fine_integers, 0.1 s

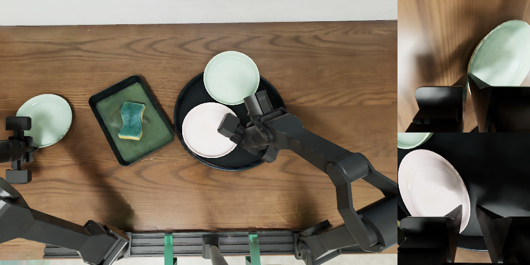R 294 -83 26, 15 31 -94, -42 -84 -34, 24. L 272 539 26, 35 -1 -94, 94 -1 35, 0. Camera 63 34 781, 33 1 -95, 0 -100 0
29383,-8308,2554,-27240,6352,-1131,2356,27209,53909,2622,20327,20202,3569,42

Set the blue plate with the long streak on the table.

29379,-8305,2554,-27213,6471,-1146,0,27222,53910,2647,20324,20196,3575,2501
